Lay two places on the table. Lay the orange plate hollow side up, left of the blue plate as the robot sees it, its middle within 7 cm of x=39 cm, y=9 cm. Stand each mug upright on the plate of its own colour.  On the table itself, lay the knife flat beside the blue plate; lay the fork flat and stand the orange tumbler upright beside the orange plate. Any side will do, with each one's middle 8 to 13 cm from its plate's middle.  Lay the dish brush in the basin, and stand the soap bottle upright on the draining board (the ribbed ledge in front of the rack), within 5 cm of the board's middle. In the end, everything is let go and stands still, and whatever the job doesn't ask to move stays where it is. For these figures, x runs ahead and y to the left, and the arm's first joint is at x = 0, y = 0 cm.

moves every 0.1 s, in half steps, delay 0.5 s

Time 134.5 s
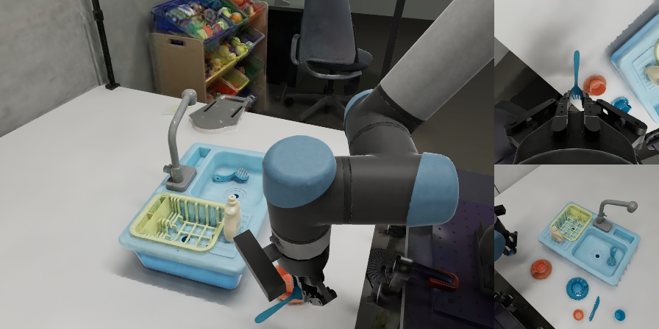C536 R526630340513597518454490588021

R502544508492534512490
R502548508492536512490
R502542508494532510490
R502544508492534510490
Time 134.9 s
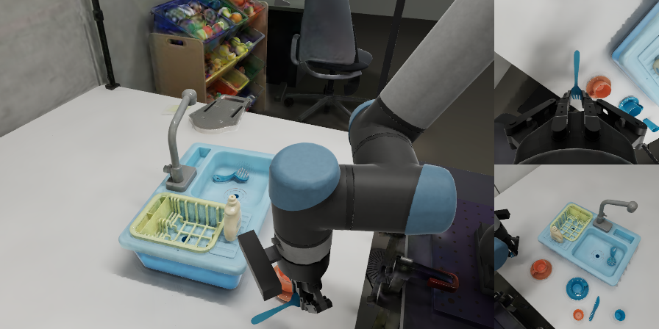C536 R525634339511598515463490593021

R502544508492534512490
R500548508492538512490
R500542508492532512490
R500542508492534512490
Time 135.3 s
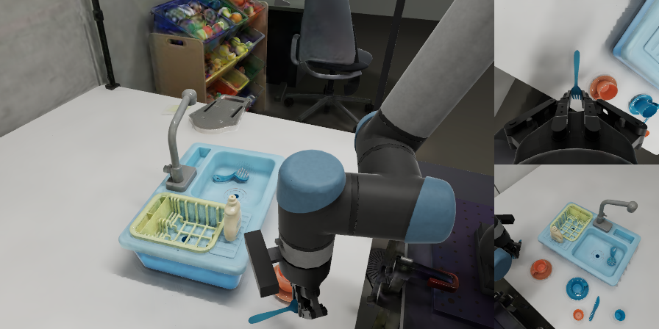C536 R525640339506599509478492597021

R502544508492534512490
R502548508492536512490
R502542508492532510490
R502542508494524508490
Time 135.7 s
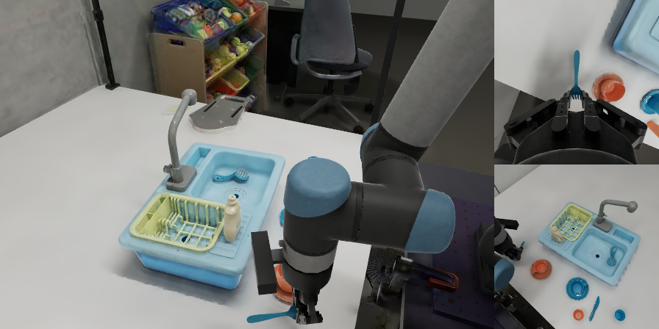C536 R525645339502600506491495599021

R502544508496516504490
R502546508498510502490
R502540508500506500490
R502532508
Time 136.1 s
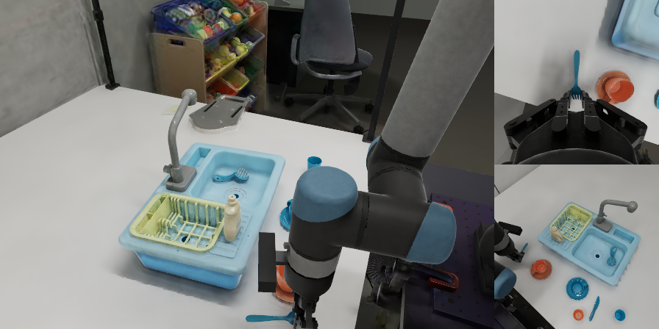C536 R525649339498600503503497600021

R502524510
R500516510
R500512508500502500517
R500510508500502500517
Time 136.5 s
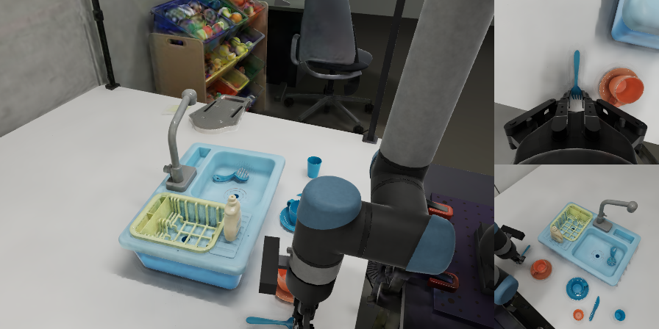C536 R525655339494600501512500599021

R500508508500502500517
R500506508500502498517
R500504508500502498514
R500504508
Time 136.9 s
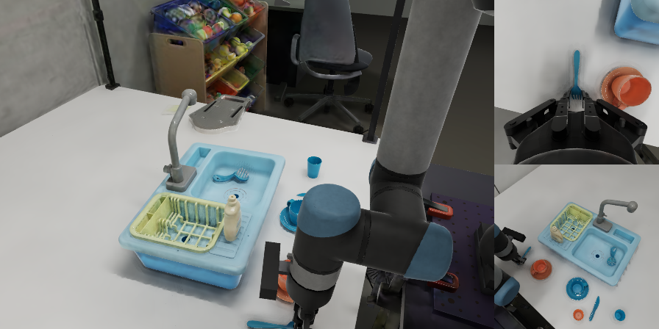C536 R525657339494600501512500599021

R500492508
R500478508
R500472506
R500462504
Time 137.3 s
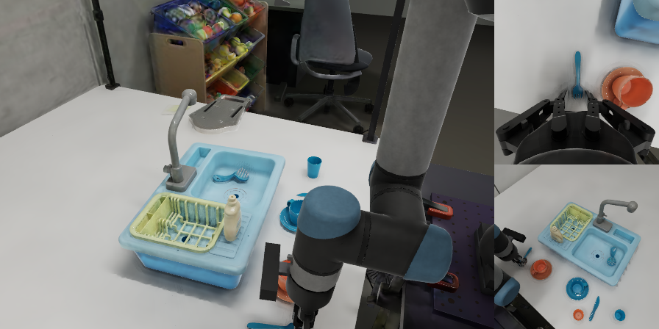C536 R525658339494600501512500599038

R500456502
R500452502500500500520
R500450502500500500520
R500448502500500500520
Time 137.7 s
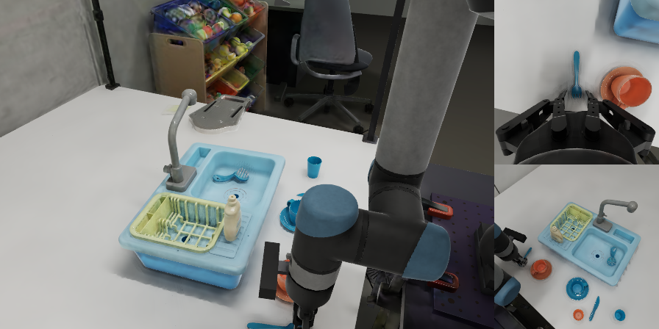C536 R525657340495600501513500599038

R500448502500500502520
R502452500500500502510
R502464500
R502474500
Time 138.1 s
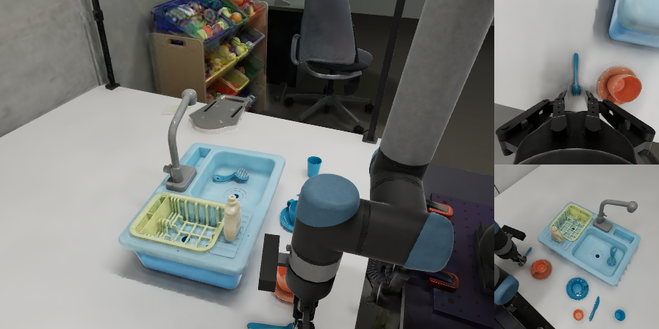C536 R525654340495600501513500599038

R502484500
R500490500
R500494500
hold
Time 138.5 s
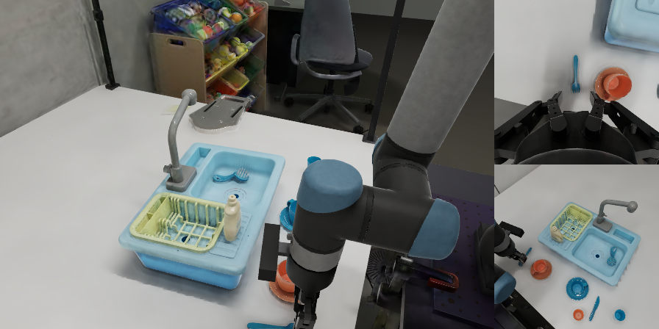C536 R525647340495600501513500599058

hold
hold
hold
hold
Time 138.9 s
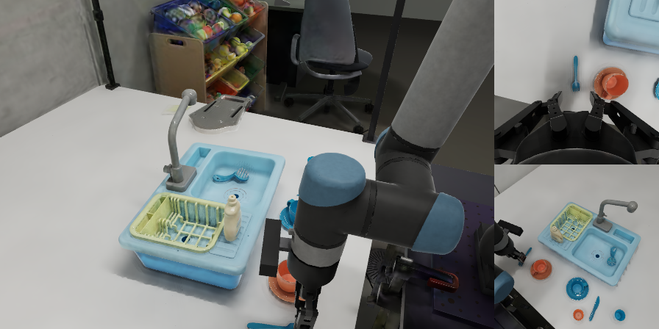C536 R525645340495600501513500599058

hold
hold
R500502510
R499500536500502498500
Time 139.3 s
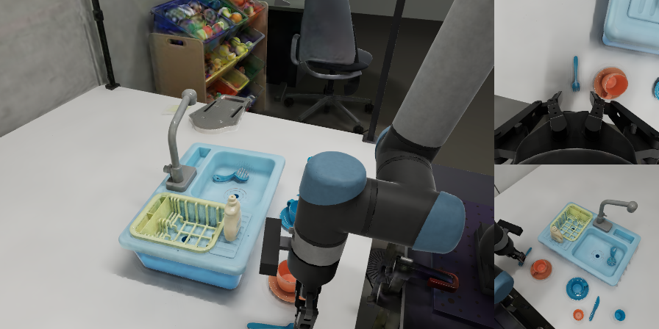C536 R525645340495600501513500599058

R498500576
R501498622500504496500
R510496670502506496500
R523494711502506496500
R545492741502508496500
R570492762500508496500
R563492704500506496500
R583492704500506496500
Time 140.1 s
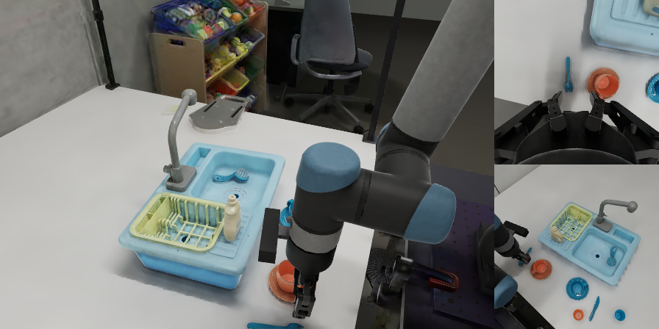C536 R526645348496600501514500599058

R601492700500506496500
R623492703498506496500
R638492695498506498500
R640492673498506498500
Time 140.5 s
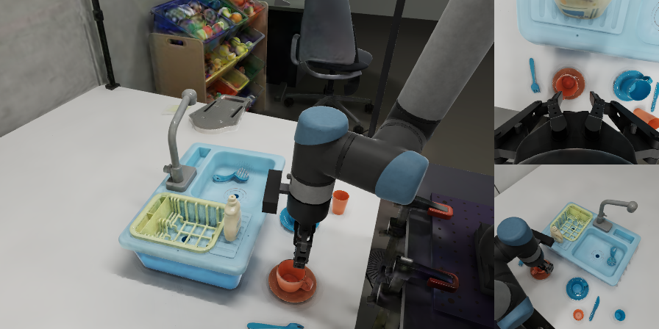C536 R530644375497600501517499599058

R627492641
R598494602
R567496566
R539496539
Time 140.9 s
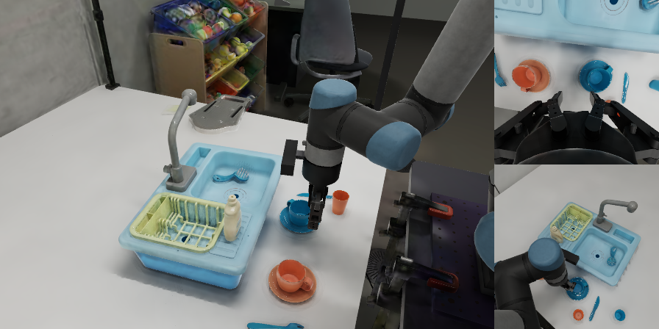C536 R541643399499600501519499598058

R520498520
R508498512
R504498506
R500498506
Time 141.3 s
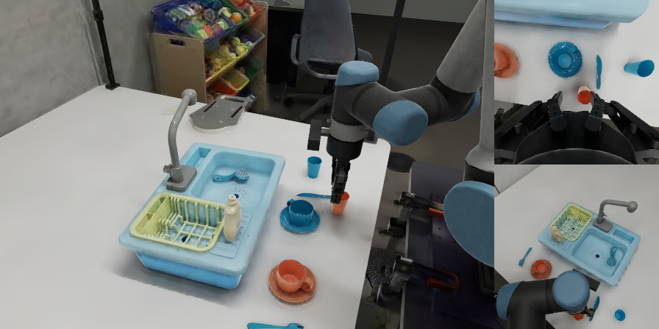C536 R556642417500600500521500598058

R500498504
hold
hold
hold
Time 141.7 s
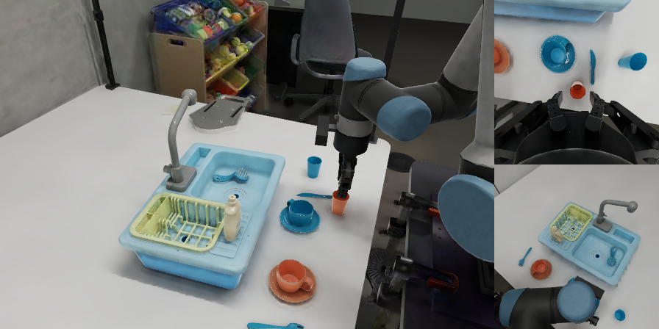C536 R560642420500600500522500598058

hold
hold
R502514500
R504524500
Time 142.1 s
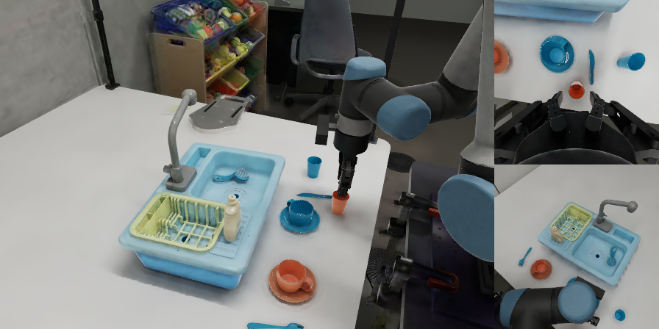C536 R560642420500600500522500598058

R504530500
R504538498
R504540496
R504540496
R502540496
R502538496
R502530496
R502526496
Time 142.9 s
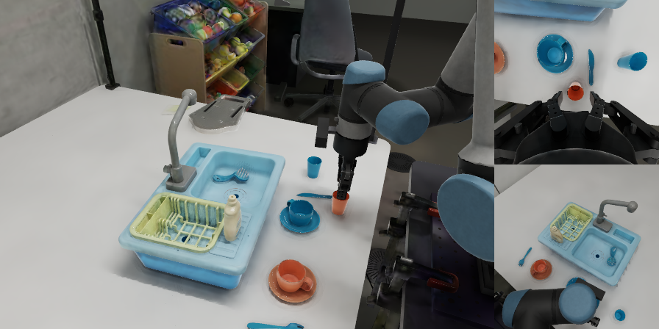C536 R560644421500600501522499598058

R502520496
R502518496498502500460
R502516496498500500460
R502512498498500500460
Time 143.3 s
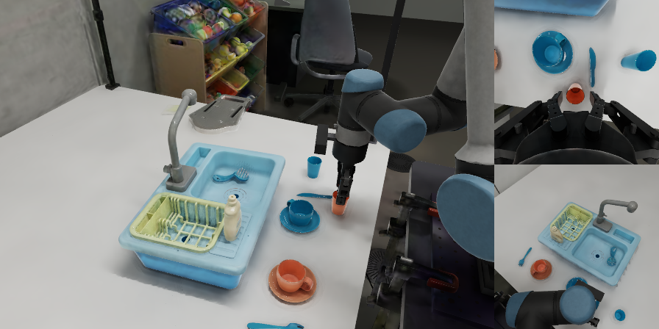C536 R560649421500600501522499598058

R500508498
R500506498500500500460
R500504498500500500463
R500504498500500500463
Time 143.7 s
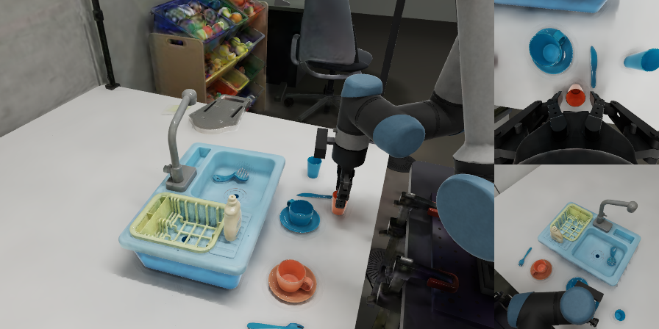C536 R560651421500600501522499598058

R500504498500500500463
R500492496
R500478496
R500466496
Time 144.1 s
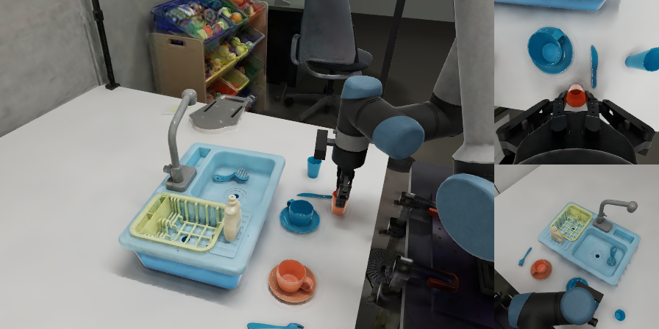C536 R560652421500600500522500598037

R500456498
R500460498
R500470500
R500480500
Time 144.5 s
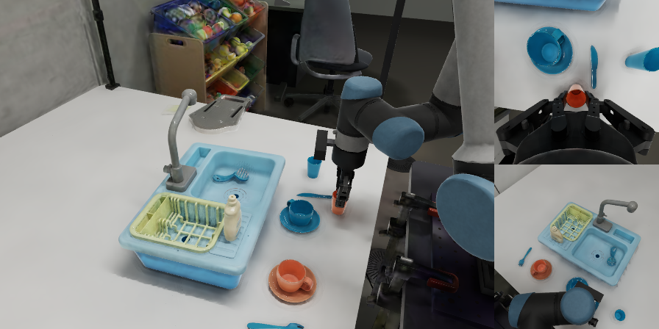C536 R560652421500600500522500598037

R500488500
R500492500
R500494500
R500496500
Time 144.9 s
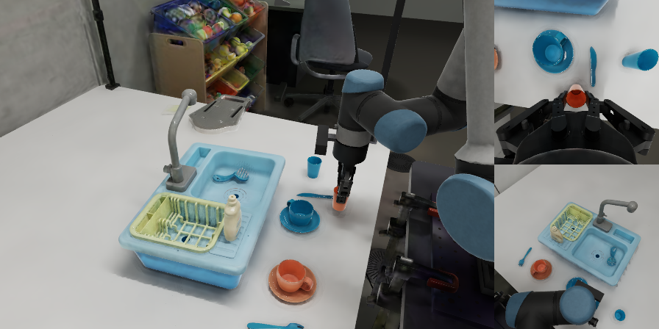C536 R560648421500600500522500598037

hold
hold
hold
hold
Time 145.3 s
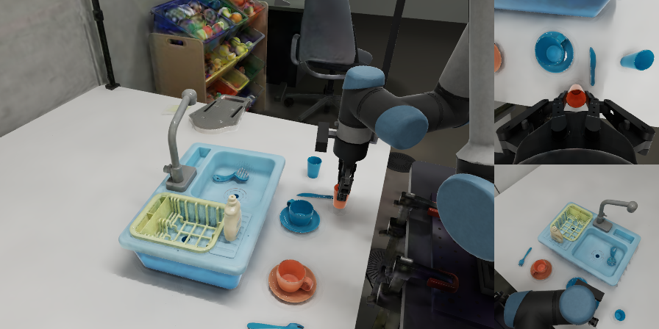C536 R560647421500600500522500598037

hold
R490502482
R466502433
R441504367
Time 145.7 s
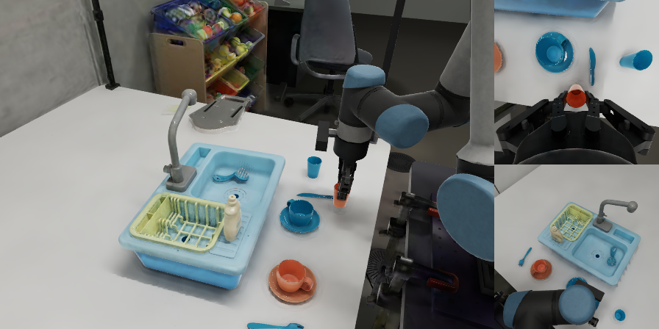C536 R560646420500600500522500598037

R425504300
R426502256
R445502299
R462500307
R479498347
R488498392
R494498430
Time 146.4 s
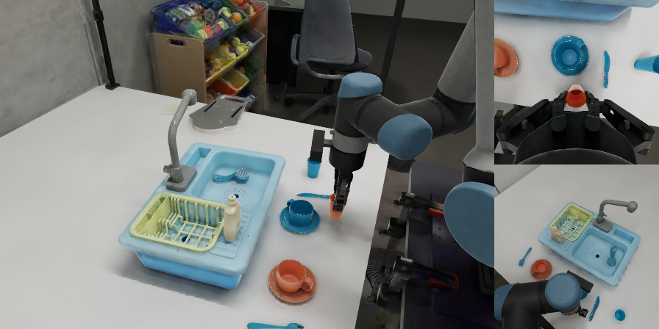C536 R555647408500600500523500597037

R495498460
R496500480
R496500490
hold
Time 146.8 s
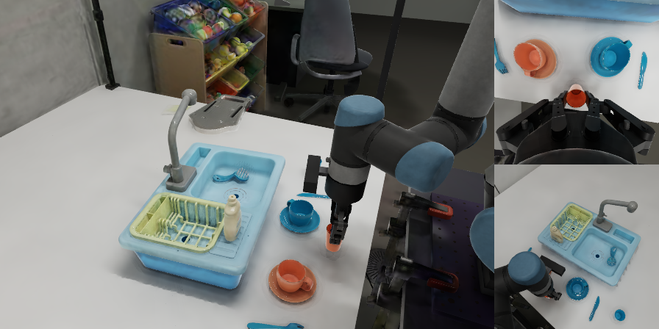C536 R550647384500600500523500597037

hold
R500500506
R500500506
R500500506
